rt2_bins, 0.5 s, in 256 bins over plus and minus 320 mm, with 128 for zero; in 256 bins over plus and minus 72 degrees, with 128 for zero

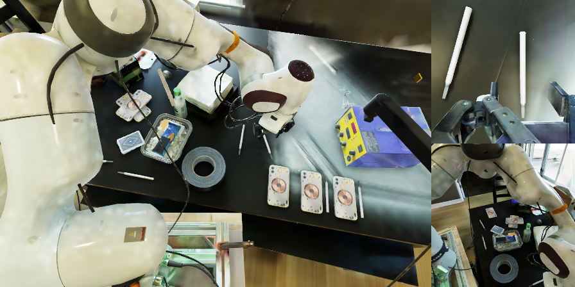R 393 -412 61, 2 -1 -100, 16 -99 1, 60. Camera -10 -188 809, 44 -3 -90, 0 -100 4

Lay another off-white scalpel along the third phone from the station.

0 128 128 128 128 128 128 82
